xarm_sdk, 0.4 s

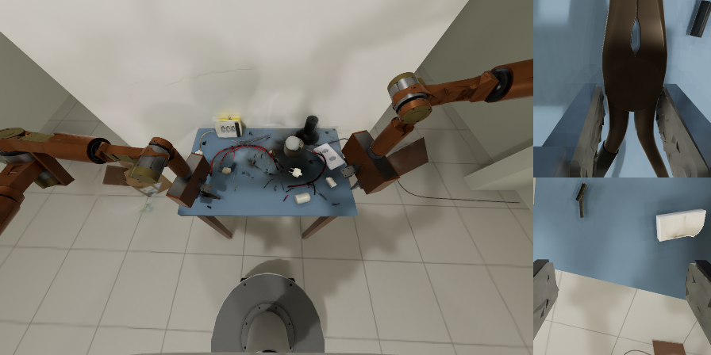R 560 -273 134, 1 0 -100, 97 26 1, 49. L 547 248 47, 0 0 -100, -96 27 0, 19. Base. Head 0 62. Camera 299 2 640, 47 1 -88, 0 -100 0
right.set_servo_cartesian([559.8, -273.3, 134.5, 179.6, 0.4, 105.1])
right.set_gripper_position(495)
left.set_servo_cartesian([547.4, 247.7, 47.2, -179.8, 0.0, -105.9])
left.set_gripper_position(190)
base.move(0.0, 0.0, 0.0)
head.move(0.0, 62.0)

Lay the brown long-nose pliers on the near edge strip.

right.set_servo_cartesian([559.7, -273.4, 134.5, 179.6, 0.4, 105.0])
right.set_gripper_position(494)
left.set_servo_cartesian([547.3, 247.7, 23.9, -179.9, 0.0, -105.7])
left.set_gripper_position(0)
